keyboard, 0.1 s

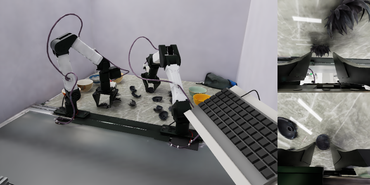R 82 568 1388, -18 87 46, 93 0 36, 61. L -202 566 1131, 1 100 1, 97 -1 -24, 79. Camera 592, 0 40 92, 100 0 0

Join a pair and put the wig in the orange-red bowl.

R> f1 s1 x13 L> f1 x1
